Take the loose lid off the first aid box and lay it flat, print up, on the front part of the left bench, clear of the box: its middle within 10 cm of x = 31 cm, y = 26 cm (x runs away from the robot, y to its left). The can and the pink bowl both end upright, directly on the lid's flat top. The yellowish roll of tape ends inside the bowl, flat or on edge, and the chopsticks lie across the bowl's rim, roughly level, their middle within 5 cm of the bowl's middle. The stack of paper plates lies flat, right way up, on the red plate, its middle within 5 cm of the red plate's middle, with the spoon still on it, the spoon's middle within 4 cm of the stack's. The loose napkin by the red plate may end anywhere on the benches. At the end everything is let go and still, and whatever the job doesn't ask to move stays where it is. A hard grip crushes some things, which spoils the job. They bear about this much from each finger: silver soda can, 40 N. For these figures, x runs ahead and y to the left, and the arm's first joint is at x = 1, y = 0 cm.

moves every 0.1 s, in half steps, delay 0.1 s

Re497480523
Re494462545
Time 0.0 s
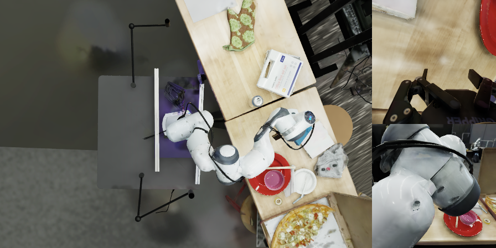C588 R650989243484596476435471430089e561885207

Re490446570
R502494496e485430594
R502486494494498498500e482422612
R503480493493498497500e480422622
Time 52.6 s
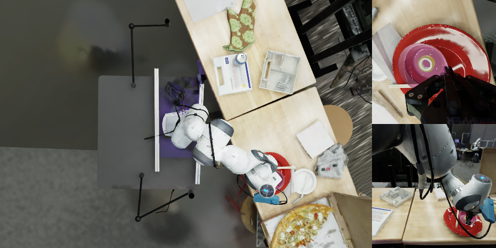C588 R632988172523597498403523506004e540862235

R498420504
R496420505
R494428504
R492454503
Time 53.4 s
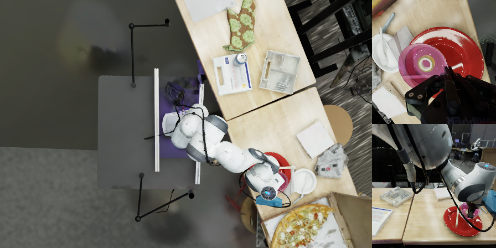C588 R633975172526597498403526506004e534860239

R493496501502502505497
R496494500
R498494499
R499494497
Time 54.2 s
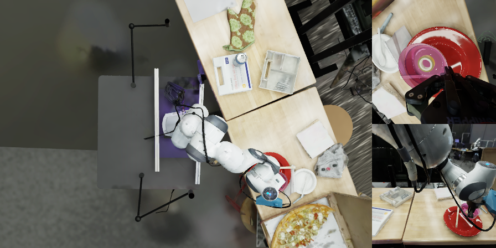C588 R632975172523597499403523507003e534860239

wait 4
R495500517
R491498531499502502497
R481496559
R472496586500504500497
R458496617498506499497
R449496637499508497497
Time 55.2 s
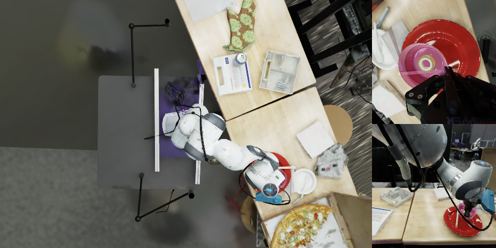C588 R631975179522598499403522508003e531859242

R441494656497508497497
R437494667495510496497
R433494669493510495497
R432494671492510492497
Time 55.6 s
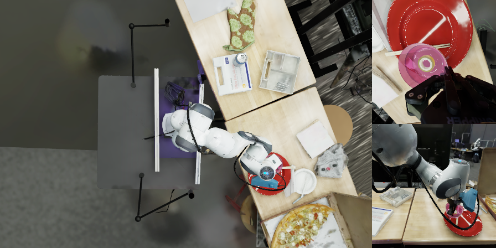C588 R624974201519598500403519512003e519858252

R431494669492512492497
R432494667493512491497
R432494667495512491497
R430494666500512491497
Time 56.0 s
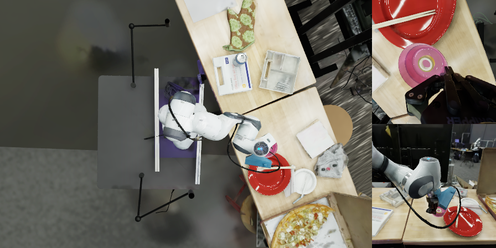C588 R616974226519598496403520515003e502861263

R430492666499512493497
R431492664499512493497
R433492665499512493497
R436492664501514492497
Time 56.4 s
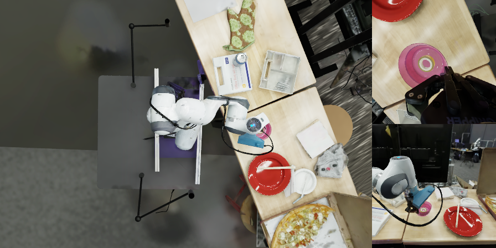C588 R607973252519598493404520520003e484868269

R438494663501514492497
R439494661501512492497
R441496662501512494497
R442494664502512494497e453536493
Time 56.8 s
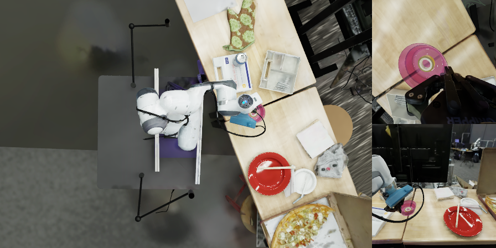C588 R598973276520597491406522525003e471875268

R447492669504510495497e471524501
R450490672503510497497
R453496663505510498497
R455502655504510500497
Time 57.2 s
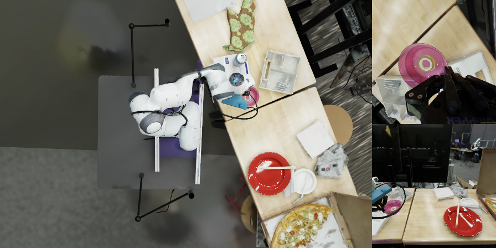C588 R589972299522597488408525529003e466880267

R464524628506508502497
R471544607507506503497
R483556573508504506497
R498560549509504504497
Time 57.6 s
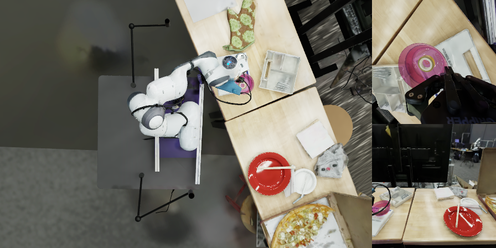C588 R582975316523596486409526532003e466880269

R509548534510502502497
R512534527509502500497
R512520523509500500497
R510510522509500500497
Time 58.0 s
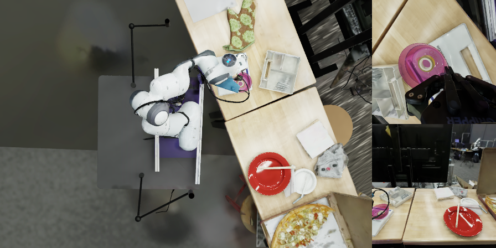C588 R581982318521597486409524533003e470878272

R510506522510500498497
R510504522508500497497
R511502520508500497497
R508504517507500499497
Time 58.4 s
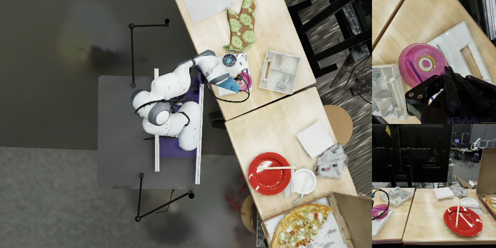C588 R582983319521597487409524533003e471877272

R506502511
R504502506
hold
hold
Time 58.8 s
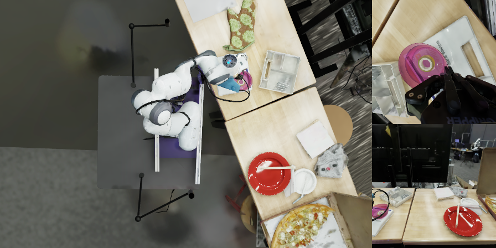C588 R583983321521597490409524535003e472876273

hold
hold
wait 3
R498498499498498499531
R498496499498500499531
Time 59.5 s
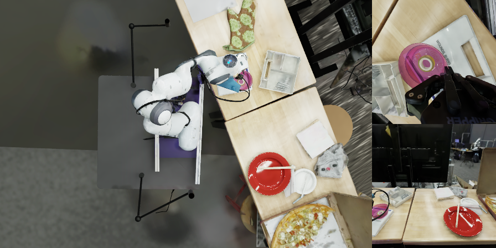C588 R583983321521597490409523534005e473876273

R498496499498500499529
R499496497498500499520
R500498496498500499511
R498498495
